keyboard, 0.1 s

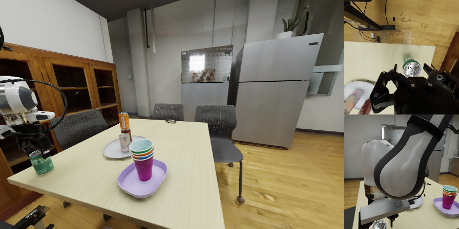R -615 304 428, 0 100 0, -98 0 18, 87. Camera 388, -1 27 96, 100 3 0

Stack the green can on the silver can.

-
